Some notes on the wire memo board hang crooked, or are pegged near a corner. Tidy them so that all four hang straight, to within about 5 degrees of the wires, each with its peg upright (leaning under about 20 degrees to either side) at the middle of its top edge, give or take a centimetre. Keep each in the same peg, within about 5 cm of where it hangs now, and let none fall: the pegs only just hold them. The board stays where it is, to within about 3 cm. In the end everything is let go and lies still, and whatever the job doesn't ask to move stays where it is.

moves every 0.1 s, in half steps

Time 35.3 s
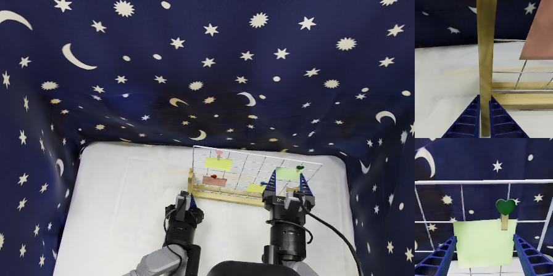C563 R563734340511505599599501489073e600742226 L491794343512542590599499487013e429742249

R527502498513502497500
R525504500509502496500
R520504501507502497500 L498502500
R518504500 L496502499
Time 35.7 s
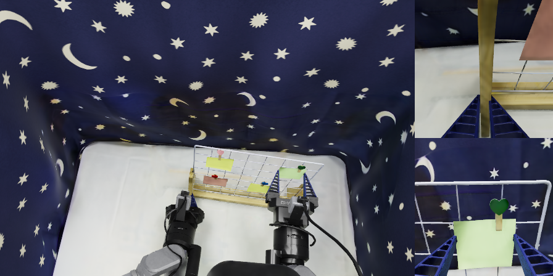C563 R565733340510497599599502490073e601741222 L492794343512542590599499487013e429742250

R515504499 L496504499
R512504501 L496504499
R512504501 L496504499
R510502500 L496502499
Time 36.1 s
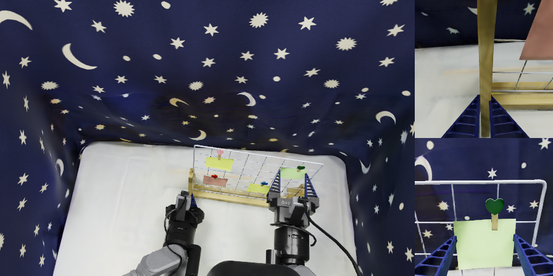C563 R566734340511497599599501489073e601741221 L492794343512542590599499487013e429742249

R506502499
R504502499
hold
hold
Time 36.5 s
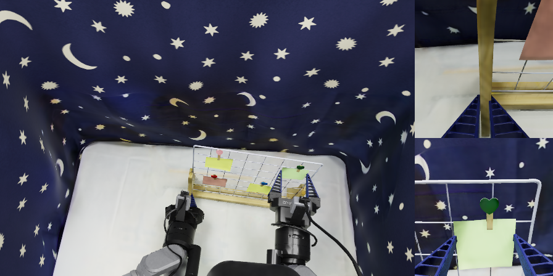C563 R567734340512497599599501488073e601740221 L491794343512542590599499487013e429742249

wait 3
R502500500
R504500499
R506500499
R506500499
hold
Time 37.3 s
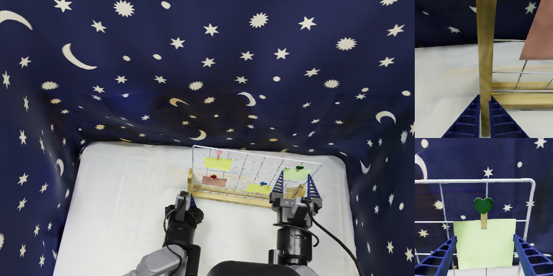C563 R568734339512497599599501488073e602740221 L491794343512542590599499487013e429742249

hold
R496498501
R494498501
R489500502
R485500501
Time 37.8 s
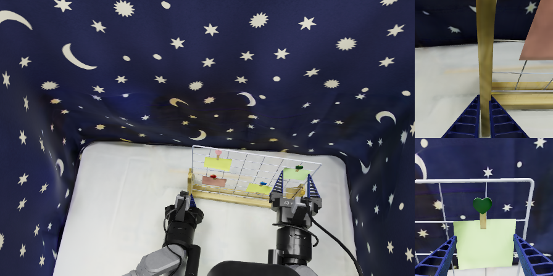C563 R568734340513497599599501487073e602740221 L491795343512543590599499487013e429742249

R487500501
R493498503
R494498501
R494498501
R494498501
R494498501
R494498501
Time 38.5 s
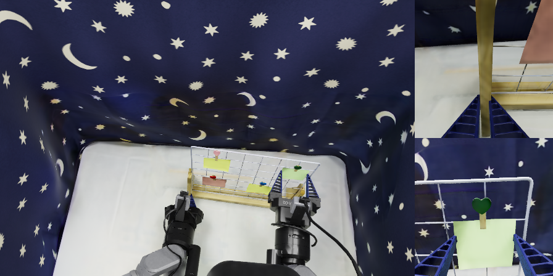C563 R567734340513497599599501487073e601741221 L491795343512543590599500487013e429742249

R496498501
R496498501
hold
hold
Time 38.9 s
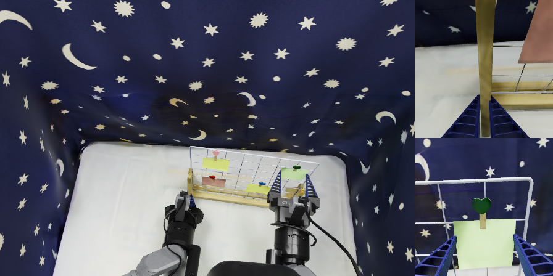C563 R566734340512497599599501488073e601741222 L491795343512543590599500487013e429742249

hold
hold
R500500500500500500514 L502500500500500498518
R498500500500500500510 L502500500500500498518
L500502500500500500511
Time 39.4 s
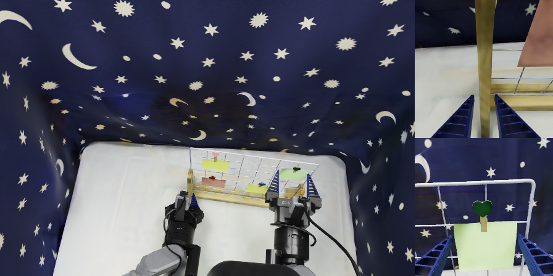C563 R566734340512497599599501488084e601741222 L491794343512542590599499487029e429742249

hold
R500500492 L499502487
R500500484 L497502477
R502502455498500500508 L493498451498500500509
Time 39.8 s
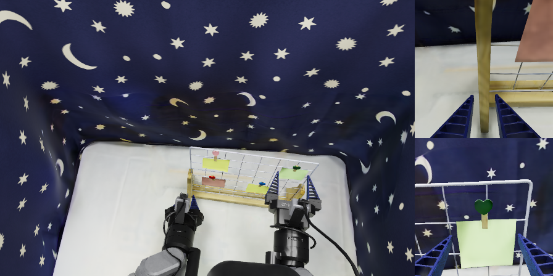C563 R566734337512497599599501488085e601740219 L491794340512542590599499487032e428742247

R504504431498500500508 L489492432498500501509
R506506440498500500506 L494482439500500500517
R507506459 L496472456500500500513
R505502479 L495482476500500500507
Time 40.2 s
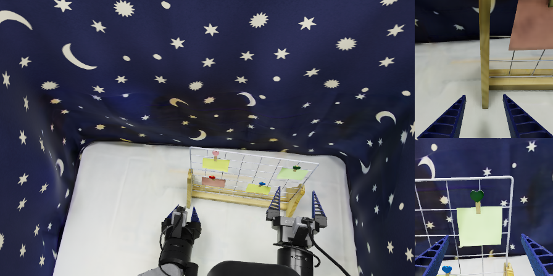C563 R567734327512497599599500488092e603738210 L489789330512542590599499488050e424741241

R502502492 L500496490
L499502496
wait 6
R498500501e483506486
Re450516458
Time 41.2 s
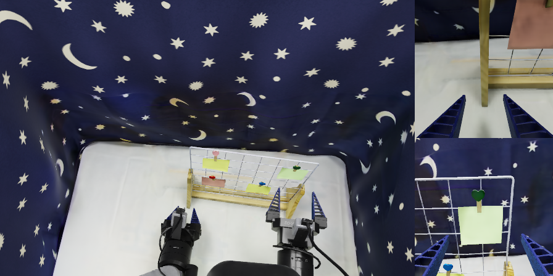C563 R566734326512497599599500488092e602738208 L489789329512542590599499488051e423741240

R504502499e441514452
R506502499e467506472
hold
hold
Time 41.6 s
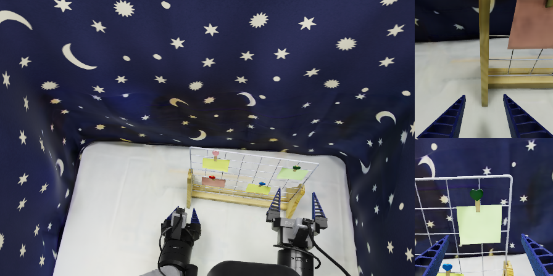C563 R567734326512498599599500488092e597739204 L489789329512542590599499488051e423741240

hold
hold
hold
hold
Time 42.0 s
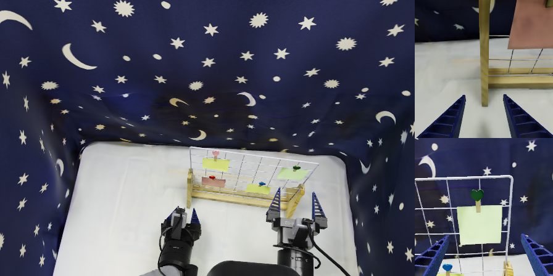C563 R567734326512497599599500488092e595740203 L489789329512542590599499488051e423741240

hold
hold
hold
hold
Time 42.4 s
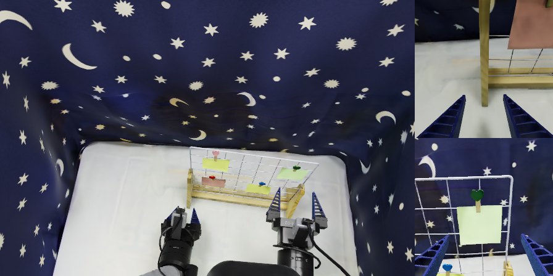C563 R567734326512497599599500488092e595740202 L489789329512542590599499488051e423741240

hold
hold
hold
hold
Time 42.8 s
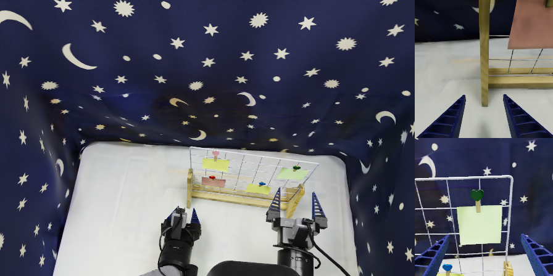C563 R567734326512497599599500488092e595740202 L489789329512542590599499488051e423741240

hold
hold
hold
hold
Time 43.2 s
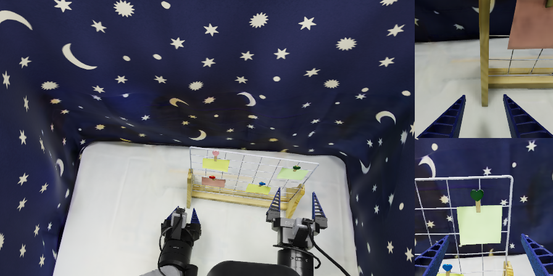C563 R567734326512497599599500488092e595740202 L489789329512542590599499488051e423741240

done
